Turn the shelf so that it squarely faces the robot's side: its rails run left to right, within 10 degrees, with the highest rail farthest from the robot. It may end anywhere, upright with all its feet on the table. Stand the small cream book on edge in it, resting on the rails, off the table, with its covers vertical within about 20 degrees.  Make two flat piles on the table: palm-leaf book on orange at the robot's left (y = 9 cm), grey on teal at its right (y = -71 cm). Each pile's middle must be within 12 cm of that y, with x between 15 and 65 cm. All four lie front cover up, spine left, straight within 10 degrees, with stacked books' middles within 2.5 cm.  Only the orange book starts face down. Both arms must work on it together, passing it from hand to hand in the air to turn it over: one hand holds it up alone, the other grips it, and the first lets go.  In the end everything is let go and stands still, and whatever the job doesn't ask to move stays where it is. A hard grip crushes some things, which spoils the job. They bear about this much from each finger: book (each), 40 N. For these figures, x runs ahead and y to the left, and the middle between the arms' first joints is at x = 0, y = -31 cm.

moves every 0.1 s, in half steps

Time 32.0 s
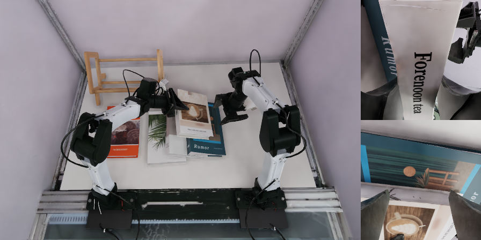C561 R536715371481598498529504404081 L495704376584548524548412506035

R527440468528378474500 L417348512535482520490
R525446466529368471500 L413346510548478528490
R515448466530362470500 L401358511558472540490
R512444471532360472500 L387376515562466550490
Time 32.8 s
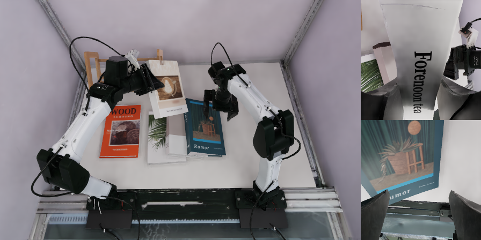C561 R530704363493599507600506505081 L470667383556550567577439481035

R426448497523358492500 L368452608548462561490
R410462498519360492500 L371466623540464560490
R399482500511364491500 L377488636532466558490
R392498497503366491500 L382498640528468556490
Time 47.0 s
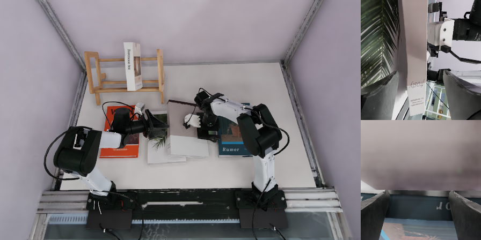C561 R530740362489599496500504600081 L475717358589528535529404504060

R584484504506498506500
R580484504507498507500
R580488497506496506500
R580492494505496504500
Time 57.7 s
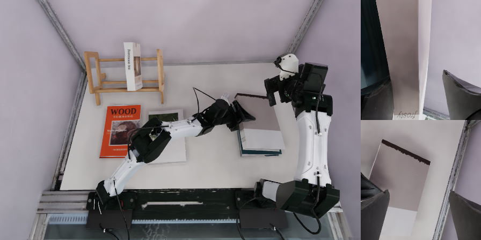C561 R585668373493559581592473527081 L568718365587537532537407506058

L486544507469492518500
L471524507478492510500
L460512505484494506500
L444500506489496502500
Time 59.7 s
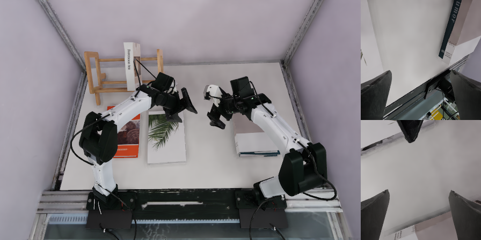C561 R524703365434570529533493594081 L497710369561578515577437512080

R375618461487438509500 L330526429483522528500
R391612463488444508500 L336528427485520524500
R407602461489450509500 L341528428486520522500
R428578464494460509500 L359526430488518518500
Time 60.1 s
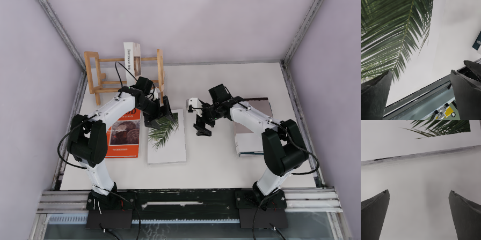C561 R508720362429570507509499600081 L473718364551585508585448510080

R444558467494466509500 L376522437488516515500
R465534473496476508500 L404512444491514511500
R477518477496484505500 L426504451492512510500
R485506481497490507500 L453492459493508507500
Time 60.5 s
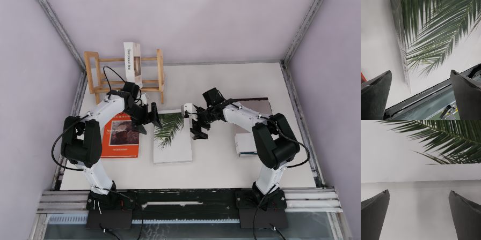C561 R504725361428569500500500600081 L459723360547588504588452506080

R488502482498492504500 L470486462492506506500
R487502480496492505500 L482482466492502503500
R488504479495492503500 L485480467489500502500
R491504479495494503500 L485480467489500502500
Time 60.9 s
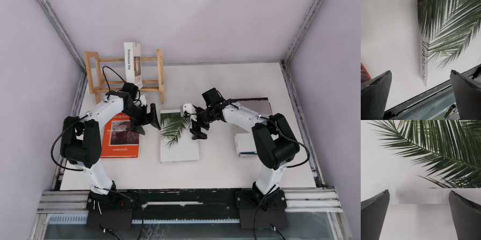C561 R502724360426568499498500600081 L458723360547588504588453504080

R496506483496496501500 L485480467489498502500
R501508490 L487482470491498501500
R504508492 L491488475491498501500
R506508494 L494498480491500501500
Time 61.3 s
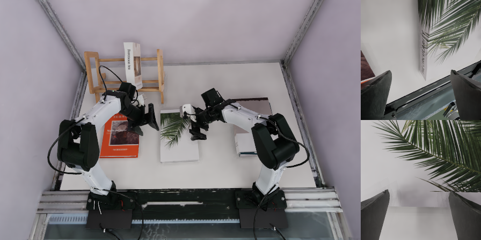C561 R501724359426567497496500600081 L456720357547588503588453505080

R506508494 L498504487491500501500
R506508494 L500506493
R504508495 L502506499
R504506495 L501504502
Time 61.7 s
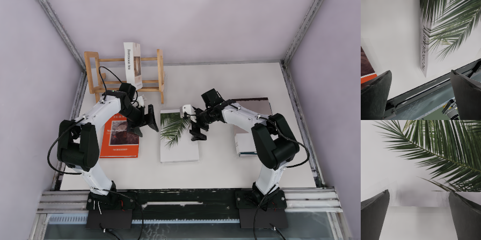C561 R502725359426567497496501600081 L456720356546589501589454506080

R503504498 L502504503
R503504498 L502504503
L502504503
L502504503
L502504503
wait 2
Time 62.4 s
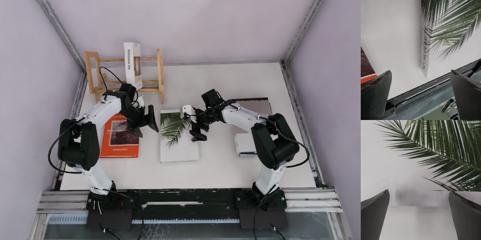C561 R502725358426567496496501600081 L456721356546589500589454506080

hold
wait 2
R531498503 L525496505
R563496504 L550494507
R589494503 L573492511
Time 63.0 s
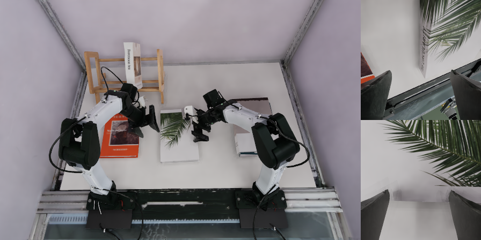C561 R506727358427569495496503600081 L459721356546589498589454507080

R605486506 L586490517504502499500
R572476503505500504500 L563490518
R533470495507496507500 L534492518506496501500
R498494489507494507500 L516518516506494501500
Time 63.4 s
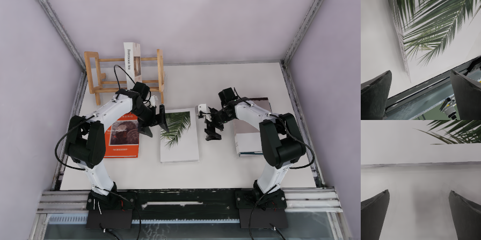C561 R519728360428570497499504600081 L468720356547588497588454505080

R484520491506494508500 L516542516506494501500
R478536496504496507500 L520558515506496501500
R470542506507496507500 L520570508
R465532512507498507500 L526556507
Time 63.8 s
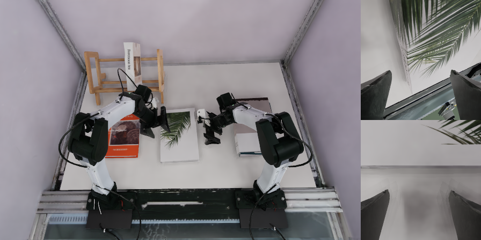C561 R517734357428569495496504600081 L469728357547588498588453507080

R463522513507500507500 L533540507
R458504513506502506500 L537522509507498503500
R457494515506504506500 L538514506507498503500
R457494512503504505500 L538510506
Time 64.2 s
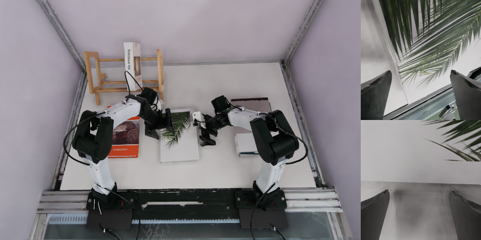C561 R512737357427568494494502600081 L474731357547588498588453506080

R458494513502506503500 L539506508
R471494514501506502500 L529502512
R481492518503506501500 L522498514506496501500
R483490518504504502500 L520494515506498498500
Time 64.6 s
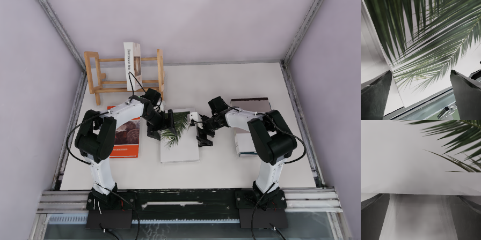C561 R509738356427568494496504600081 L476732356545589498589455507080

R485488517507504503500 L519494514506500498500
R485488517507504503500 L519494514506500498500
R485488517507502503500 L519494514508500497500
R485488517507502503500 L519494514508500497500
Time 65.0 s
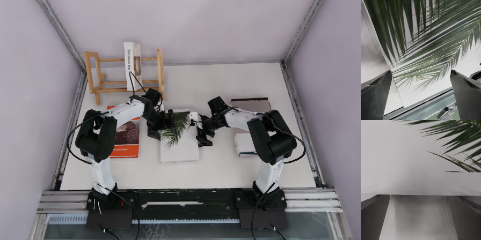C561 R509738356427568495497505600081 L476732356544590497590457507080

R485488517507500503500 L518494512507500496500
R487488516508500504500 L516492513507500496500
R487486516508500504500 L515494512506500494500
R488486515506498506500 L514492510504500492500
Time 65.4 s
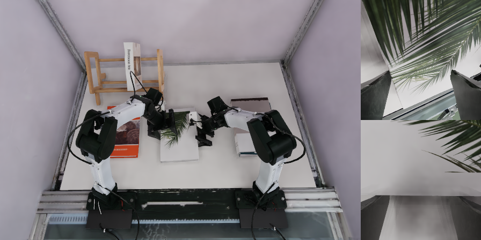C561 R509738357428569496498504600081 L476732357543590499590458507081

R487486513506498506500 L514494507504500492500
R487486513506498506500 L513494506503502493500
R487486513506498506500 L513494506503502493500
R482460512506498506500 L509468506503502493500
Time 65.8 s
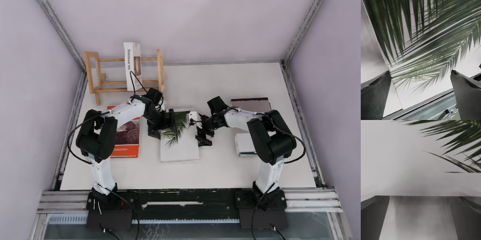C561 R509738357428569496499504600081 L477732358543590499590457507081

R476434511506498506500 L506442506503502493500
R471412510504496507500 L501418502503502493500
R463392503504496509500 L496404493500502493500
R440392500505494511500 L473406489497502492500
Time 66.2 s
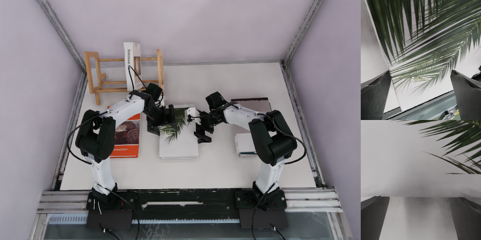C561 R508732360431572497500504600081 L476727361541591502591459507081

R420400499506494513500 L453410488498504489500
R390422501506494516500 L423430486497504488500
R372442499503496515500 L406446486497506488500
R363462500500498514500 L396458485498510487500
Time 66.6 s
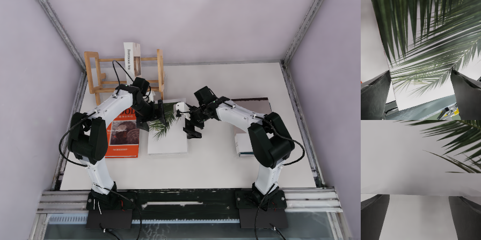C561 R495723361430571499500501600081 L463721363539592502592461510081

R360480503498498511500 L394464482497512485500
R362488503498498511500 L397466480498514482500
R364484502499498510500 L400468476498516482500
R368482504501498509500 L404466475499516481500
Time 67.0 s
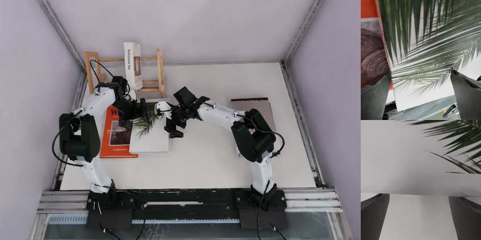C561 R476723362429571499500502600081 L443720365538592502592462510081

R371478505501498509500 L410466476498516482500
R378478505501498509500 L417466476497514481500
R387482501500498507500 L424472474494514480500
R396486495499498506500 L432484466488514479500
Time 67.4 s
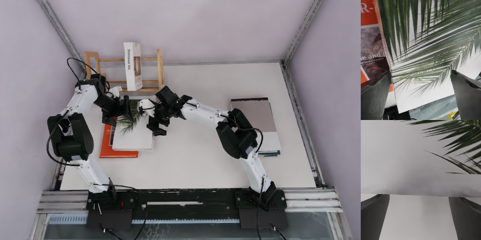C561 R458723365428569501501501600081 L425718368538592507592462506081

R401492492 L438492462486514478500
R410498491 L449498460486512478500
R417502491 L456500460486512478500
R426506490 L465502458486510478500
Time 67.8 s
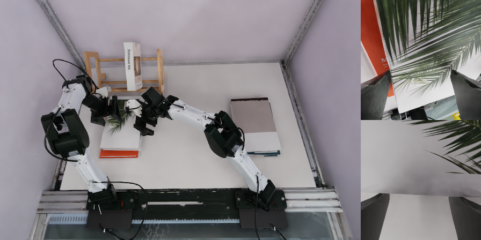C561 R445725367428569501502501600081 L412720370538592507592462504081

R430508489 L469506458484510480500
R451502487501496504500 L490500456483508478500
R469494487501494504500 L509492453483508478500
R484488487501494504500 L525484452483506478500
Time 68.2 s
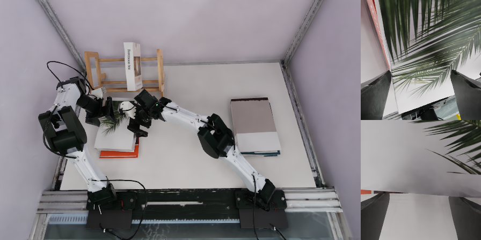C561 R439728366428570500502502600081 L406723371538592506592462502081

R487482492503494505500 L530480451483506478500
R486480493503494505500 L530480451483504478500
R486482493503494505500 L530480451483504478500
R487482494503494505500 L528482452484502480500
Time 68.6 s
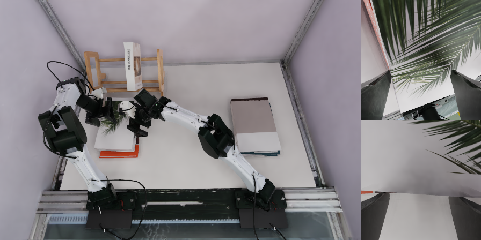C561 R439727366428570500502502600081 L406722369540592505592460500081

R487488494502496506500 L527482458483500482500
R488492493501496504500 L526484463484500484500
R488494493501496504500 L525486466486498486500
R489494495503496505500 L525488469487498487500
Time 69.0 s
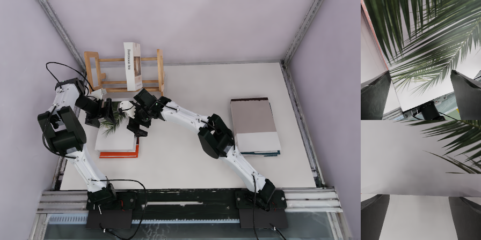C561 R439726366428570500502502600081 L406722368542591503591458500081

R488492496502496506500 L524488472488498489500
R488492496502496506500 L524488472488498489500
R488492496503496505500 L524488472488498489500
R488510496502496506500 L524506472488498489500
R488526496502496506500 L524522472488498489500
R488526496502496506500 L524522472488498489500
R488524496503496505500 L523516473488498489500
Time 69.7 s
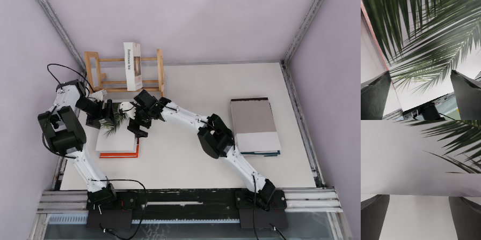C561 R439728365429570499502503600081 L407724368542591503591458500081

R503514498504496507500 L505506475488498489500
R519508499504496507500 L489502476488498489500
R535502498504496507500 L474500476488498489500
R545476503506496508500 L460498476488498493500
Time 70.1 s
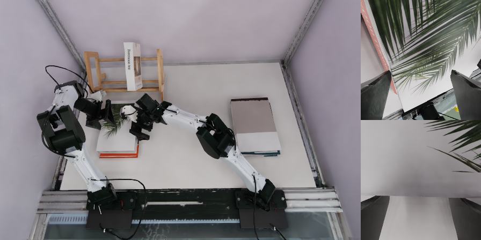C561 R440733364428569498500503600081 L406724367548588503588452501081

R542468505502498506500 L466498477490500499500
R538470513 L466502475489502505500
R552444520 L472472473491502511500
R577424518503506498500 L474442476493500512500
